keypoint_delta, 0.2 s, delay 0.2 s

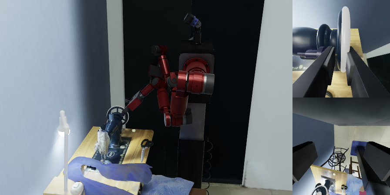R 72 718 2272, -22 97 4, 97 22 -10, 78. L -132 743 1794, -70 71 9, 14 1 99, 16. Camera 932, 0 34 94, 100 0 0

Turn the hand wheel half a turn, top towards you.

L516524498489490497490490505
